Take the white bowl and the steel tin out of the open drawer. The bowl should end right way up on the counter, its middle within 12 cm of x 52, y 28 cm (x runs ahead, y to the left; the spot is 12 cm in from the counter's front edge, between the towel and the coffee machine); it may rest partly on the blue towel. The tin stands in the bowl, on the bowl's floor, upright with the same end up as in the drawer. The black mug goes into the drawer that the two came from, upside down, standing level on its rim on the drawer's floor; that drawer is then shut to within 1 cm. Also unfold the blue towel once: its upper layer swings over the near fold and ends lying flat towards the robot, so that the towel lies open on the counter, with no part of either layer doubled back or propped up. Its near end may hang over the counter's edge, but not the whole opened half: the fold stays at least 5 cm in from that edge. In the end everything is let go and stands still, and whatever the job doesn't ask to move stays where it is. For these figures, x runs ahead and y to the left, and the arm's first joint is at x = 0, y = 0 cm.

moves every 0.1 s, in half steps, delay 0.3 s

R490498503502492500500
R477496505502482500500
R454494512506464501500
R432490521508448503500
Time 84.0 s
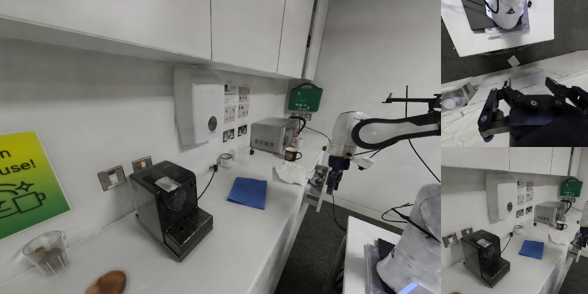C521 R621608382490598481425480437088e702516305

R405484531512428502491
R387482541514412502491
R366480548518396501488
R349482556518384501494
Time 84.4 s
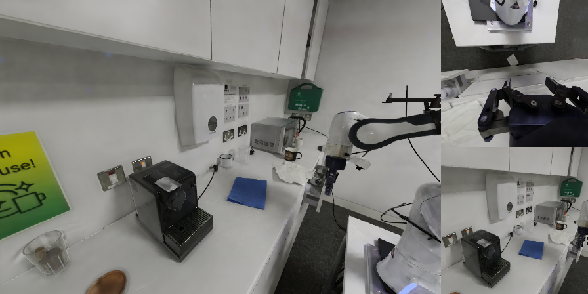C521 R617608382491598481434480427088e702514308

R338482558520376499490
R334484560520372499494
R336492558519368495490
R339498556518368490494
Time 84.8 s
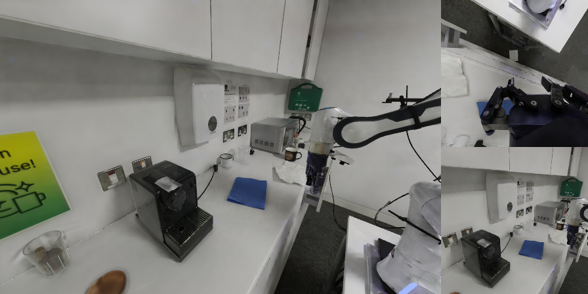C521 R600605385495599487476486404072e694508321

R348508549518368486491
R352514546517372482495
R362524537517372476492
R364528532518374474500
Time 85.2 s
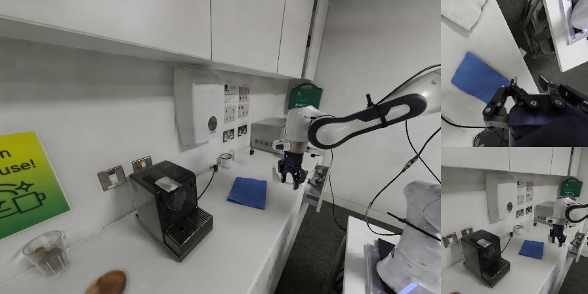C521 R574603391502600497548496413060e673504334

R367534524520374471491
R370538518521374469500
R371540516521374467492
R371540516521374467500
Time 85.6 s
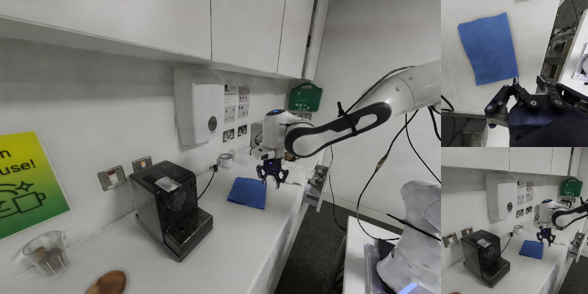C521 R556607394511599510591494460050e654505339

R377538515519380468493
R381536516518386470500
R391530515516396472495
R399526512516404474500
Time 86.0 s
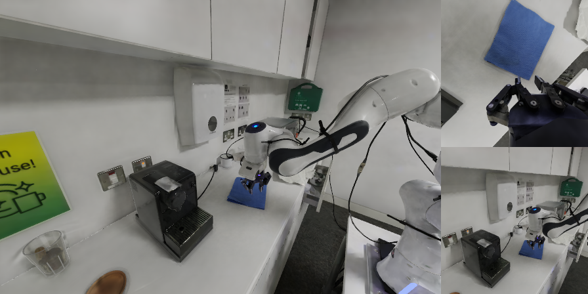C521 R539614394514595529596479521041e638510340

R412520512513416478495
R420518509511426481500
R432514509510438485500
R440510508508446487500
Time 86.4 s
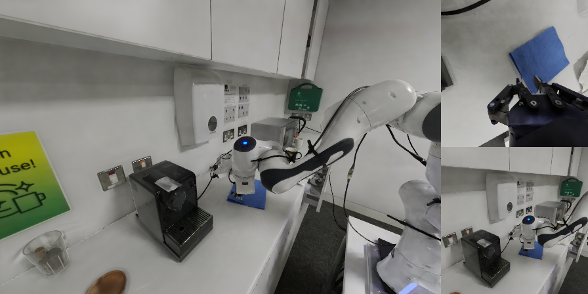C521 R525619395508590543569463563035e628515341

R453506506508458489500
R461504507505468493500
R469500506503480496500
R477498505502488498500
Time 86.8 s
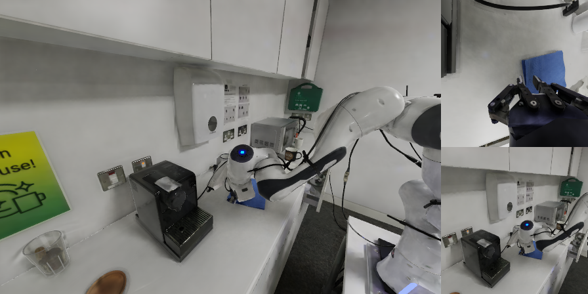C521 R517622395502587549543455578032e624518342

R483496506502492500500
R485496506502494500500
R485496506
R485496504
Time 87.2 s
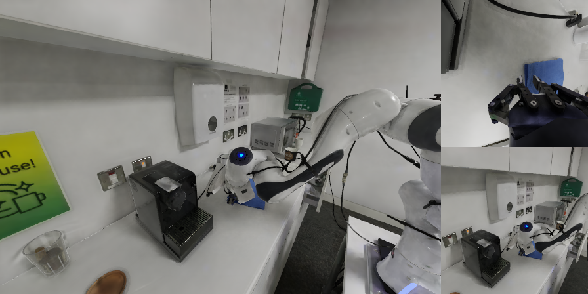C521 R514623395500587550535453581032e622519342

R487498504
R492500503
R495500503
hold
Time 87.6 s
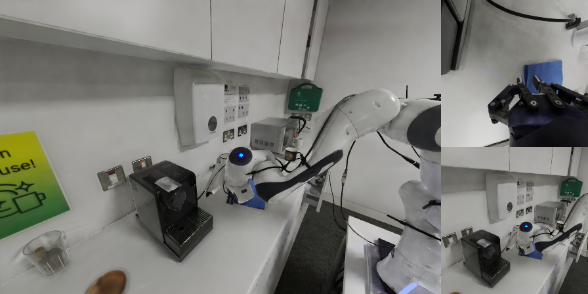C521 R513623396499586551534453581032e622519342

hold
hold
hold
hold
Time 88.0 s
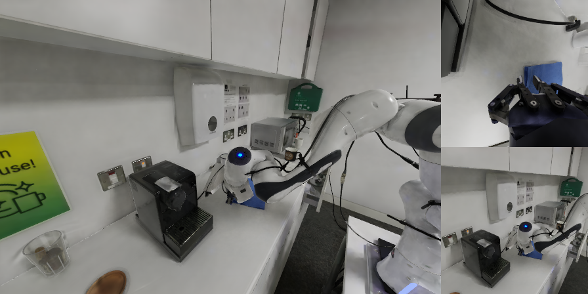C521 R512623396498586551533453582032e621519342

R503508508
R505516519
R506526529
R507532533500498500500
R507536535
R507536535
R509534536
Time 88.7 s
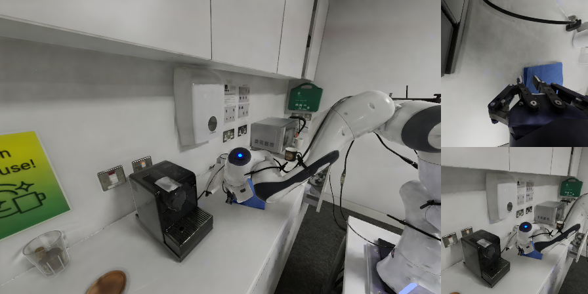C521 R512625399498586551533453582032e621520343

R509532536
R508528531e495508522
R508524529e497508522
R505514519
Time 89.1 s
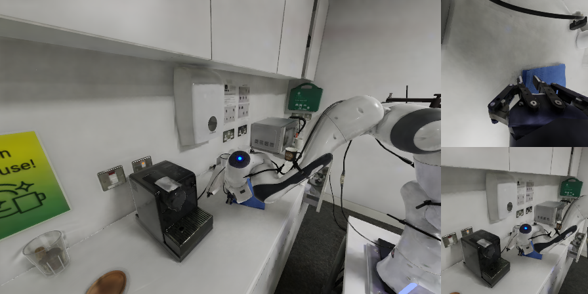C521 R513629403498586550532453582032e619522346

R501508508
R502506500
R500506498
R502506498500500500490
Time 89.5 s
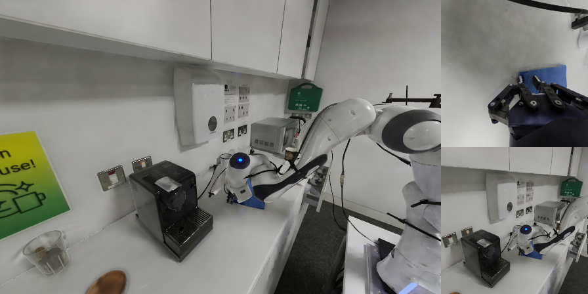C521 R514633408498586551531453582032e618523349

R502506498500500500490
R502506500500500500494
hold
hold
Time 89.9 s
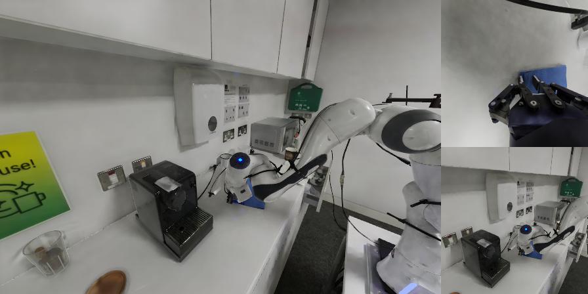C521 R514633408497586551531453582029e618523349

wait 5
R502500498500502500492
R502494498500502500492
R502490498500502500487
R502486498498500500491
R503488496498500500485
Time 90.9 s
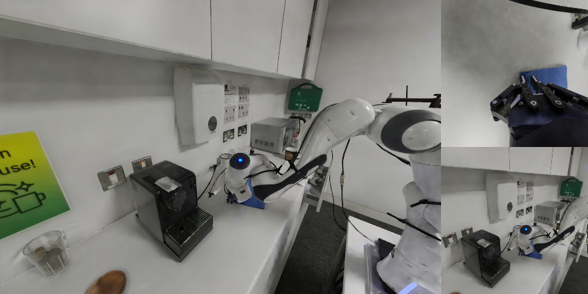C521 R514633408497586551531453582018e618523349

R505492497498500500486
R505496495498500498486
R505496495
R505498495
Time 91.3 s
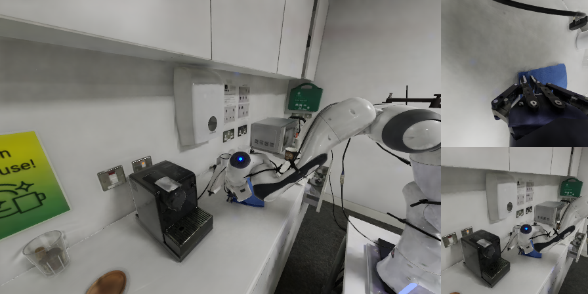C521 R513632409497586551532453582014e619523349

R505498495
R505498495
R505498493
R505498493
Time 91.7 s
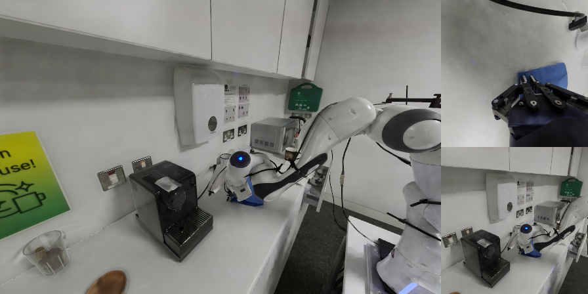C521 R513631409497586551532453582013e619523349

R496490501498506498490
R489482509498512498490
R475482519498528498490
R462488527496540497490
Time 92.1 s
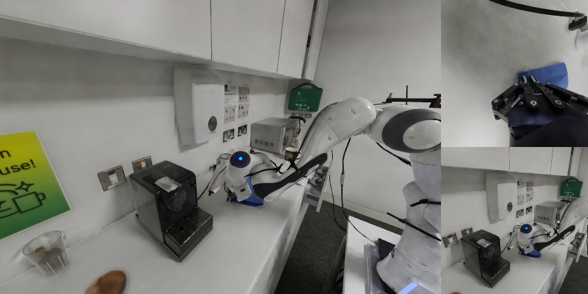C521 R513631409497586551532453582012e619523349

R449498531496548497493e430576527
R439500534496550497495e417596529
R437496530496550499500
R442492528498548500500
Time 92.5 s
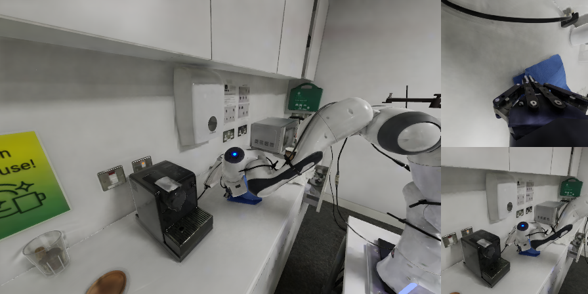C521 R512628413502586552542452577005e616526350

R462474509505538509496
R481456489510528516496
R509422465523520525496
R531390450534516533496
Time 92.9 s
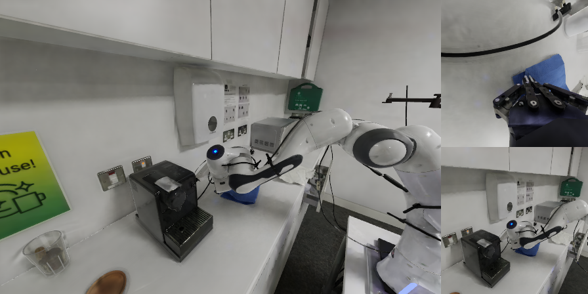C521 R505628419513585550560453565005e608536353

R562366434543514540496
R590358420548514543496
R616364409550514545496
R633376403548514547496
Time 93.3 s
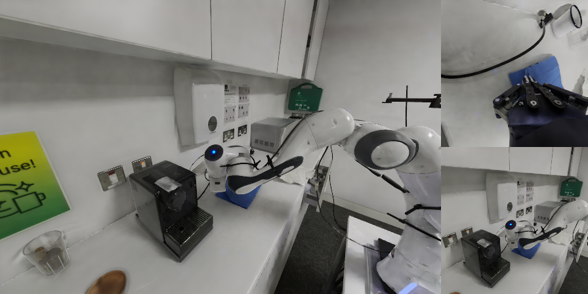C521 R501621418508580559573455552005e609534350

R643400399548512547496
R650416398546512545496
R658438397547514541496
R656450397547514541496
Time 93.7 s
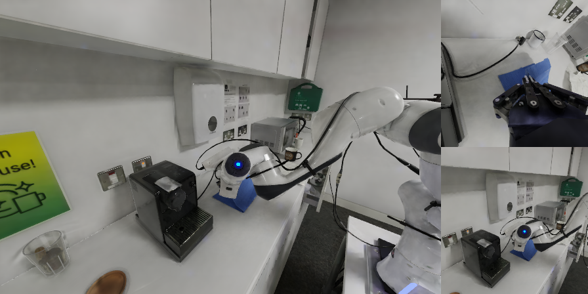C521 R510603406495562579585462535004e623518339

R652472398545512539496
R645486399545512537496
R636510408542510532496
R625524414540510530496
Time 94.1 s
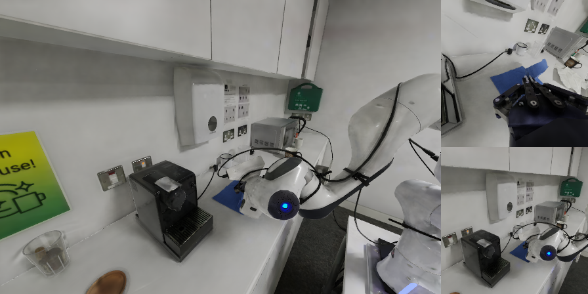C521 R528598391489540591594473522004e637510332

R609544426537508525496
R594558436533508523496
R571564451526508518496
R558564462520508513496
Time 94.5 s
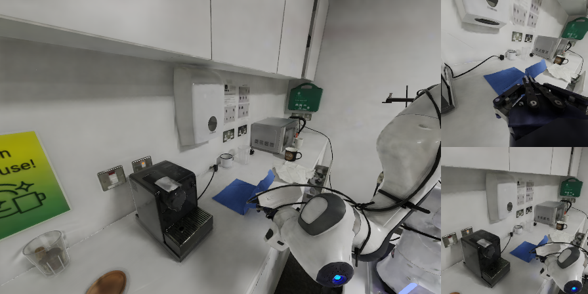C521 R544602377489522597598483514004e641509327

R542546474515508508496
R533528480513508508496
R524504489509508505496
R515486492507508505496
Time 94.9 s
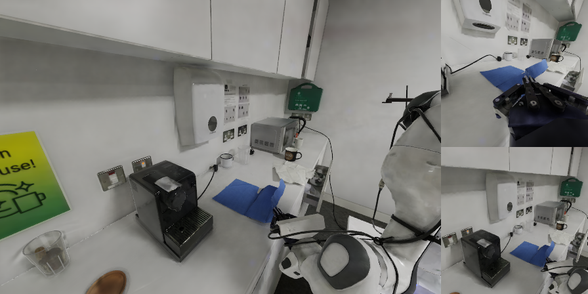C521 R556616368488508599599491513004e632513322

R511474495507508505496
R509470495505508505496
R509470495506508503496
R509472495506508503496
